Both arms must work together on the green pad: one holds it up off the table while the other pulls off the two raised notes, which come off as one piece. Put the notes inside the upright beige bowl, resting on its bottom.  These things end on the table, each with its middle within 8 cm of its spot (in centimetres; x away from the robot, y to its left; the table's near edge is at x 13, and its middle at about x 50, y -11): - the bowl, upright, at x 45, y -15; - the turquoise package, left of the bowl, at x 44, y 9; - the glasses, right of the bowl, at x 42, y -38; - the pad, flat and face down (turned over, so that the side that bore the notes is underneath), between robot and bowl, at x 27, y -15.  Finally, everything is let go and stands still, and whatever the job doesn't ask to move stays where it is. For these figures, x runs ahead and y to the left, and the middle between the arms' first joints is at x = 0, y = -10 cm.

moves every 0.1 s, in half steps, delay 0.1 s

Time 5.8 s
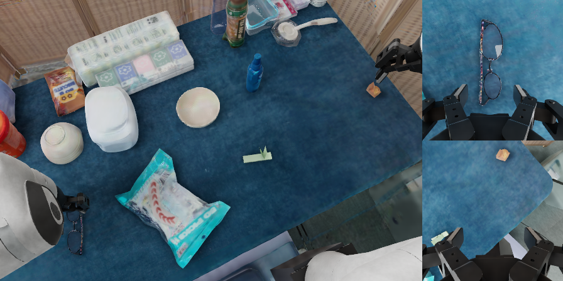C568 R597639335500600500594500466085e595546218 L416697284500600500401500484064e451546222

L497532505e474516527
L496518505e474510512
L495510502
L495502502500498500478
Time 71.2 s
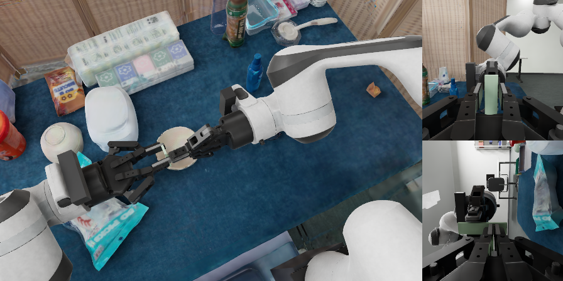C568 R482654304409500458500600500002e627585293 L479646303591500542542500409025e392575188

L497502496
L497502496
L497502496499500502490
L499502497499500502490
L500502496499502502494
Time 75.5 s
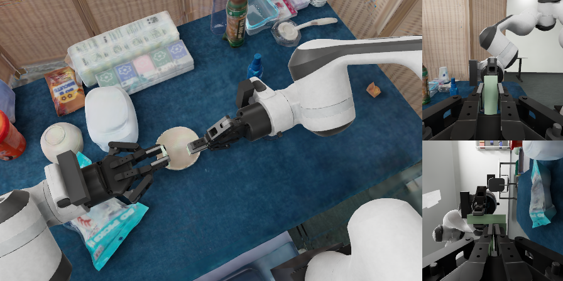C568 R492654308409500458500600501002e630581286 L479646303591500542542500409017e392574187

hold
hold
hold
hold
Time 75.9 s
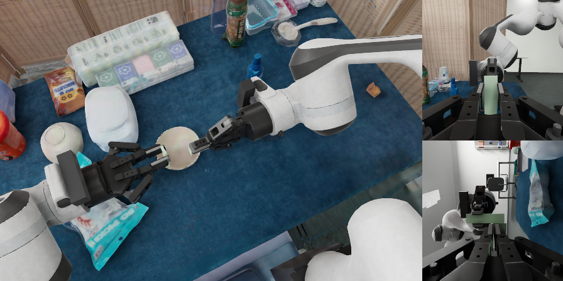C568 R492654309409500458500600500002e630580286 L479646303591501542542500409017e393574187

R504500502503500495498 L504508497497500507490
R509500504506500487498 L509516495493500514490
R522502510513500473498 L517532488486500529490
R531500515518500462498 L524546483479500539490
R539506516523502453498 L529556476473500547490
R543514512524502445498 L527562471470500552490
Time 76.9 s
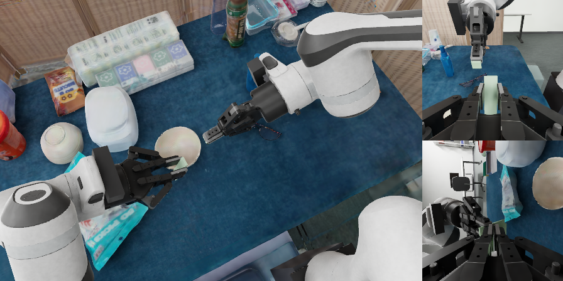C568 R501653314416536460532593516002e620560270 L487657300583540538541501409017e408558192

R537536516524502445498 L516566476472496553490
R538536518526502446498 L515564478472496553490
R538534523525504448498 L516562481471496555490e644436542
R537532524526504450498 L517562484473496556490e653444542
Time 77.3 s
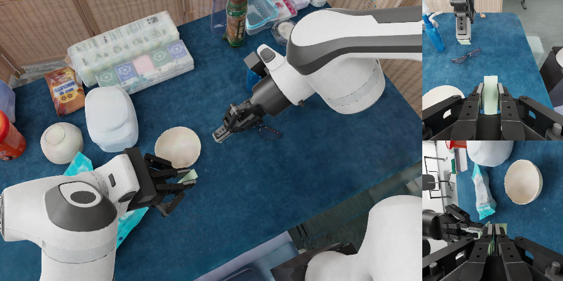C568 R506657316429561465555580526002e610550261 L491665296570564532541500409017e423548197

R536530526526504450498 L516562485472498558490
R535528528527504453498 L511564487474496559490
R535526528527504453498 L504562491475496557490
R533524529527504453498 L504556495478494556490
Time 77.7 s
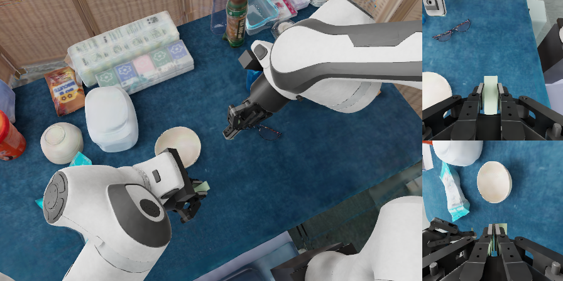C568 R512660319447580472573560534002e601545255 L496673291551583521540499408017e443542202

R533522529528504456498 L504552500478494556490
R532522531528502456498 L506546505480494555490
R531520533528502456498 L508542511481492553490
R528520534528502456498 L510540511480492550490
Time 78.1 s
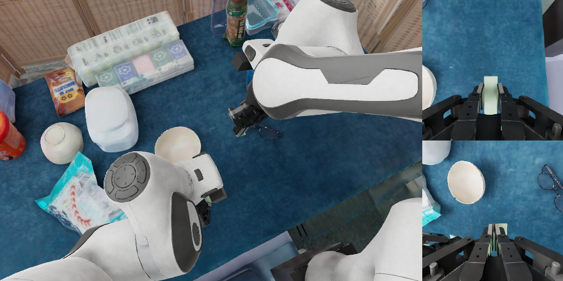C568 R518664322469593482585536539002e594542251 L498682287525596509540498408017e459541206

R526518534529502458498 L511544514485494541490
R523514535528502460498 L512550517490494535490
R510508529521502475498 L507536521495494524490
R503502526517500484498 L506536525499496515490
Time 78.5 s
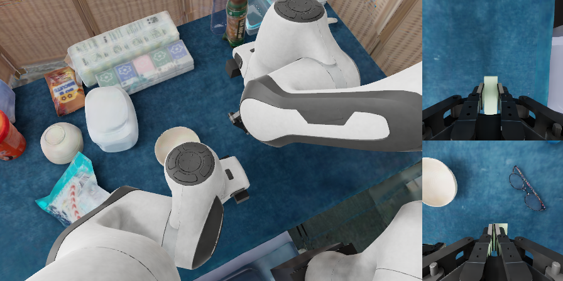C568 R524667325492599492590511542002e587541249 L500690284505600499541497409017e470543212

R497498525514500489498 L508530526503496508490
R497496525512500493498 L509528527505496503490
R492494521512500494498 L511518528507498499490
R490494517510500498498 L510514529507500499490
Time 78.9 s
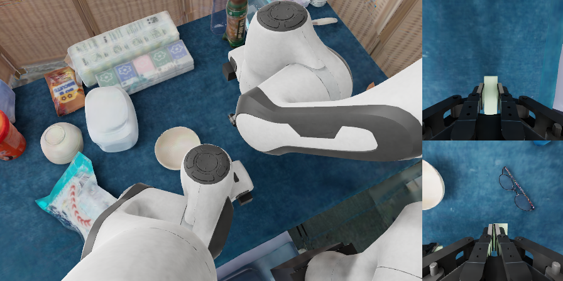C568 R526668327500600496591502542002e584540250 L499697284499600496542497409017e478545217

R489492514508500502498 L509510533508500497490
R487492514507500503498 L508508535508500497490
R487492514507500503498 L508506535509500495490
R487492514507500503498 L508502535508500497490
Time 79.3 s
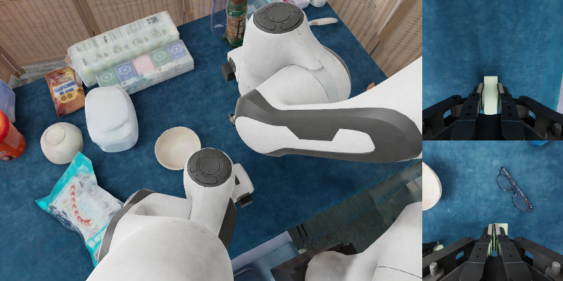C568 R526668327502600497591500542002e583540250 L500701283499600496543497410017e482547220

R488492512505500503498 L509502533510500498490
R491494509 L509502533510502498490
R496498505 L509498533511502496490
L509494533509502495490
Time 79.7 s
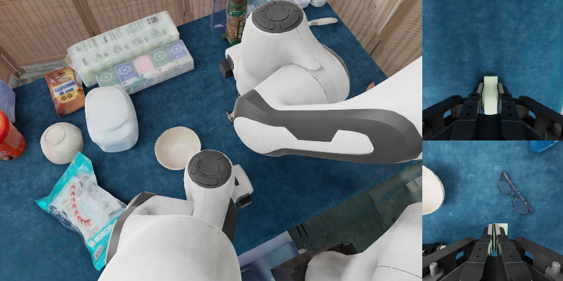C568 R524667329501600499591500542002e583540249 L499703283498600496543497410017e483548221

L509494533510502498514
L509494533510502498507
L509494533510500498507
L509494533510500498500
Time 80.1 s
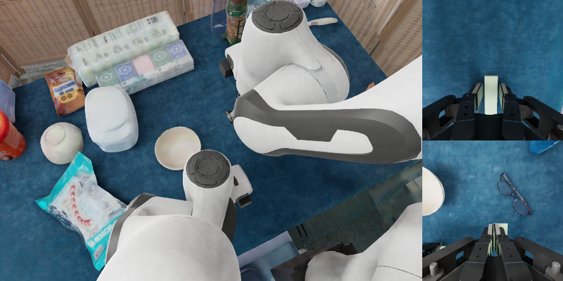C568 R524667329501600500591500542002e583540249 L500703284499600496543497410025e483549221

L507492528507500499500
L506494520
L504494511
L501496503
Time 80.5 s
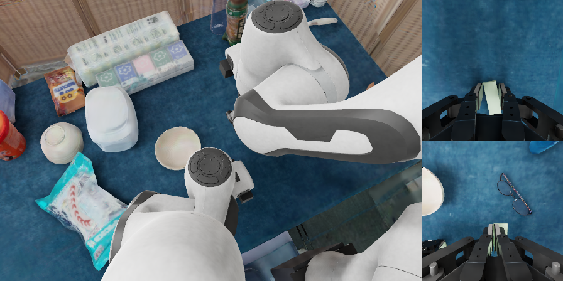C568 R524668329501600500591500542002e583540249 L501703288499600500543500410024e484549222

L499496497
L498498495
L498498495
L498498495500500500514
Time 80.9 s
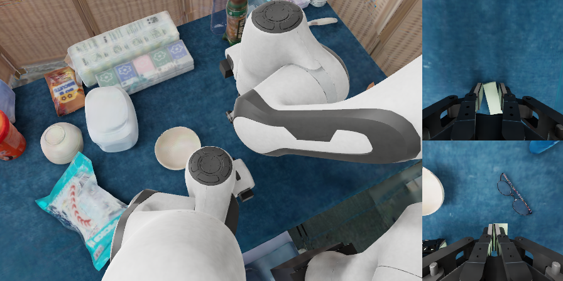C568 R524668329501600500591500542002e583540249 L501703288500600500543500410024e484549222

L498498495500500500514
L498498495500500500510
L498498495
L498498495
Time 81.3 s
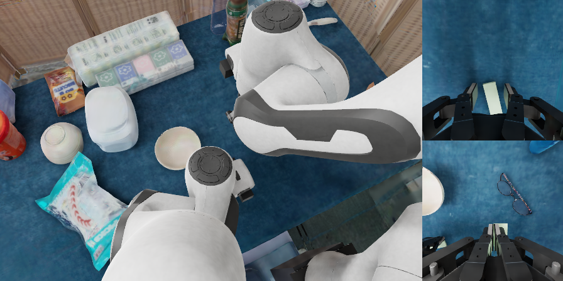C568 R524668329501600500591500542002e583540249 L501703288499600500543500410038e484549222

L499496497
L499496497
L500496500
L500496500
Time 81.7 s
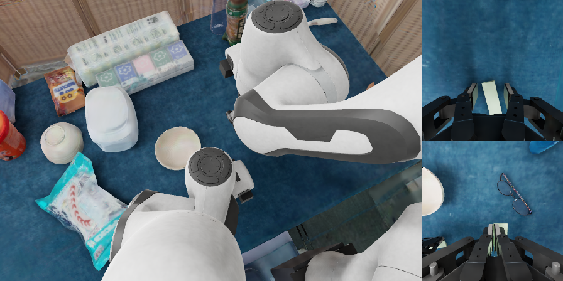C568 R524668329501600500591500542002e583540249 L501703287499600500542500409038e484549222

L500496500
hold
hold
hold
hold
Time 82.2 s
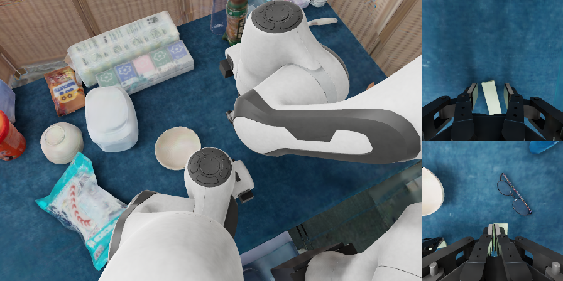C568 R524668329501600500591500542002e583540249 L501702287500600500542500409038e483549222

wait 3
L500484500
L500468500
L499438497
L498416490
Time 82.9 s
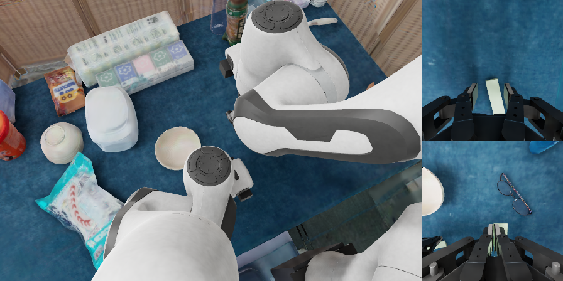C568 R524668329501600500591500542002e583540249 L500700289499600501542502409038e481548220

L501422485
L483424474495500496507
L464430465495500496507
L446432461495500497500
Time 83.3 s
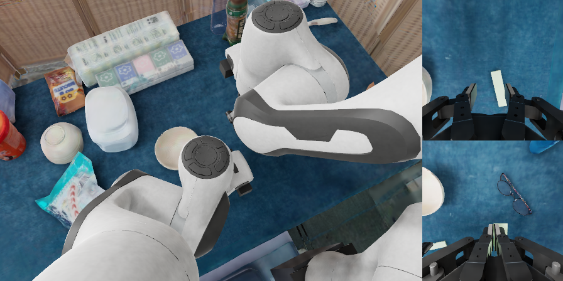C568 R524668329501600500591500542002e583540249 L497690289498600502542503409043e471543213

L438432459495498496506
L433430459495498496506
L430428462495498496500
R484502497 L426430460495498496506
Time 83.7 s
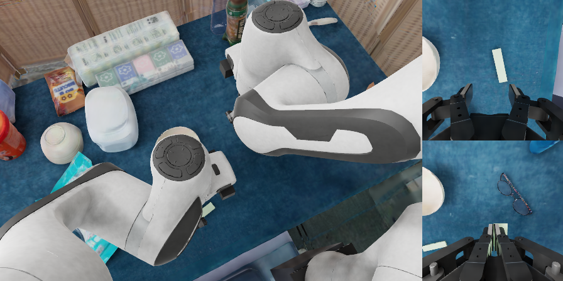C568 R524668329501600500591500542002e583540249 L487680285498600501542502409051e454541203

R469506496 L425432462497500496506
R456508494 L424436464e418512390
R434514495 L422440463497500496507e429518388
R418520496 L422442463497502496507
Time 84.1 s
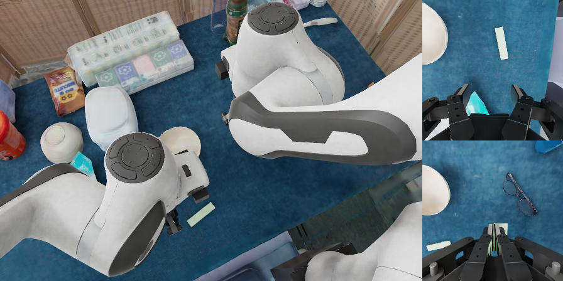C568 R520668327499600499591502542002e581540250 L475671281499600500544501410060e442541190

R403522498 L422444465
R424520506 L445456471
R423522507 L445458471499506497506
R421522508 L439458471498506499506
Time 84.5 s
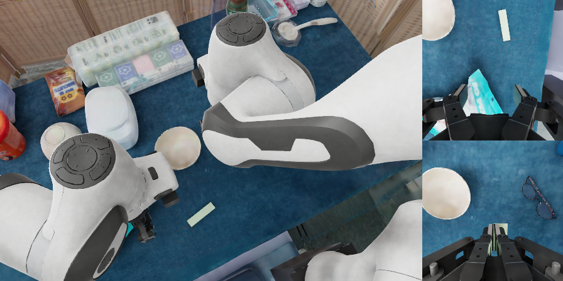C568 R509670324499600499591502542002e575540253 L465665278500600500545501410066e435544178

R410522508 L428456470
R427518509 L443466475
R423522507 L443466475499504497505
R417524507 L444466473498506499505
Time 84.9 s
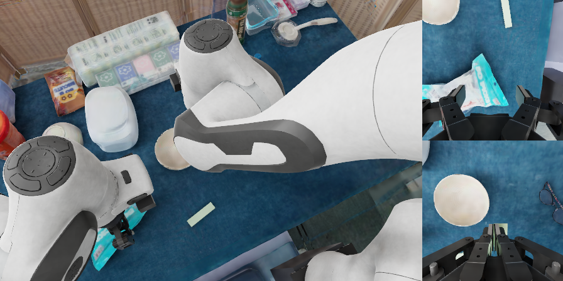C568 R498672323499600499591502542002e566541256 L457660275499600501544501410072e432547169

R407526504 L436464472496506498500
R407546504 L432460472496506498500
R413564505 L429458473497506496500
R433568510 L440462478
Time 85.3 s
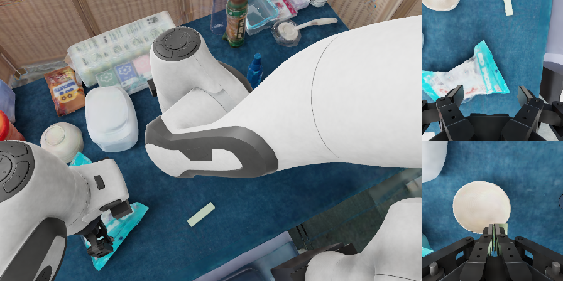C568 R487675322498600498591502542002e556542258 L448656272499600501544501410076e430551161

R455580514 L442462481498504499507
R473582516 L447464481498504499507
R481570516 L454470485496506498500
R486564515503494499498 L460474485496506498500
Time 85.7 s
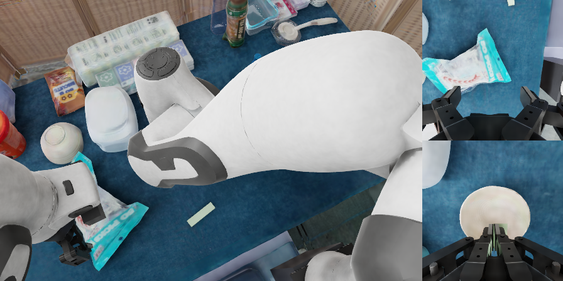C568 R481685321500600499592501540002e545546260 L440651269499600502544502410082e430555154

R487554514503492499498e456526528 L464478487496506498500
R489546514502492501498e465524527 L468480489496506500500
R489536514500494500498 L474482490496504500500
R492530516 L477484491496504500500
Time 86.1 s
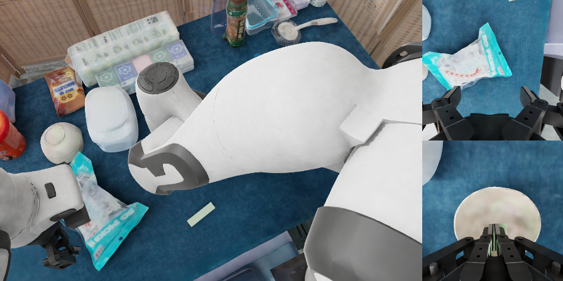C568 R480693321500600500592500540002e539549263 L436649268500600502544502410082e430557151

R490526515 L479486492496504500500
R489526513502494501498 L481488493494506499500
R489526513502494501498 L482488491494506499500
R490522511500492500498 L482488491494506499500
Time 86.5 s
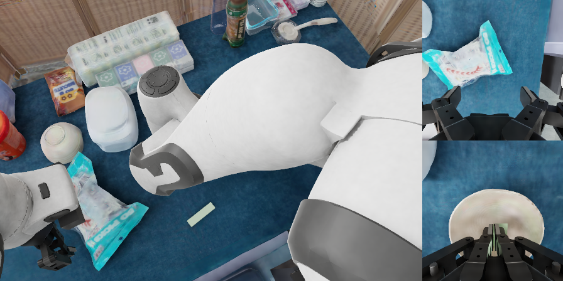C568 R481696321501600500592499540002e537551264 L435648268499600502544502410082e430557150

R490524511500492500498 L486490493496504498500
R489522513499494502498 L487490494496504498500
R491518514499494502498 L487492494496504498500
R491514514500494500498 L487492494496506498500
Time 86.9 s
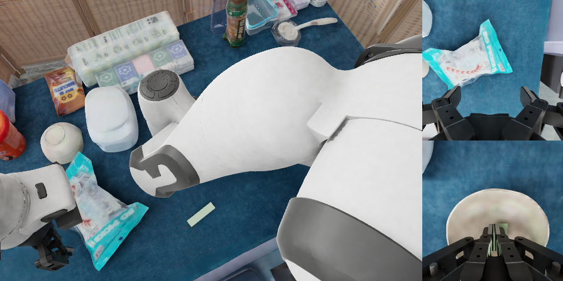C568 R481699321501600500592499540002e535552265 L434648268499600502544502410082e430557150

R491510514500494500514 L489492495496506498500
R489508513502494501507 L491494496
R490508511502494501505 L495494497
R490508511500494500500
